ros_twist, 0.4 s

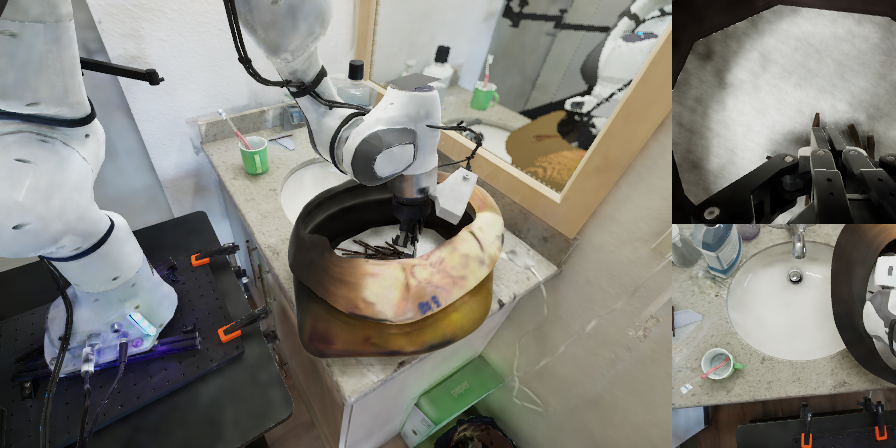R 524 -190 36, 9 -17 -98, -87 -50 1, 5. Camera 128 -498 565, 40 60 -69, 85 -52 3

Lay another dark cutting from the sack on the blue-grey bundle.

twist: {linear: {x: -0.006, y: 0.010, z: 0.063}, angular: {x: 0.01, y: 0.00, z: -0.01}}
gripper: {position: 0.000}
